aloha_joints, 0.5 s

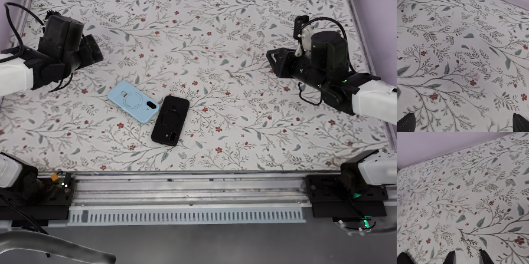R joints 27 71 30 12 -3 28, 323 -220 147, 76 45 -47, 25 -87 -43, 21. L joints -27 80 45 -14 -26 -39, 349 301 128, 74 11 -67, 29 -94 16, 95. Camera -196 -1 798, 42 -2 -91, -2 -100 2
[-0.477, 1.391, 0.782, -0.246, -0.454, -0.682, 1.00, 0.476, 1.231, 0.528, 0.201, -0.055, 0.490, 0.23]

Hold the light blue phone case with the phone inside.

[-0.539, 1.625, 1.131, -0.783, -0.353, -1.120, 1.00, 0.600, 1.425, 0.733, 0.111, -0.311, 0.766, 0.22]
